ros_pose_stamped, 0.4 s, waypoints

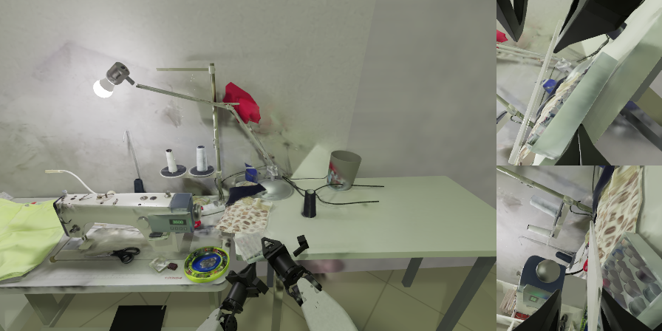R 765 -3 137, 89 45 -4, 15 -38 -91, 30. L 750 42 57, 88 -43 18, -16 -64 -75, 0. Base. Head 0 27. Camera 148 59 742, 89 0 -45, -1 -100 0
right_pose: {position: {x: 0.7646, y: -0.0035, z: 0.1374}, orientation: {x: -0.679, y: 0.244, z: -0.477, w: 0.501}}
right_gripper: {position: 0.0305}
left_pose: {position: {x: 0.7502, y: 0.0420, z: 0.0571}, orientation: {x: -0.505, y: 0.393, z: -0.752, w: 0.160}}
left_gripper: {position: 0.0000}
base: {forward: 0.0000, left: 0.0000, turn_left: 0.000}
head: {pan: 0.000, tilt: 0.466}

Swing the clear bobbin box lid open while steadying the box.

right_pose: {position: {x: 0.7599, y: 0.0071, z: 0.1354}, orientation: {x: -0.693, y: 0.221, z: -0.485, w: 0.485}}
right_gripper: {position: 0.0317}
left_pose: {position: {x: 0.7507, y: 0.0430, z: 0.0580}, orientation: {x: -0.506, y: 0.391, z: -0.752, w: 0.162}}
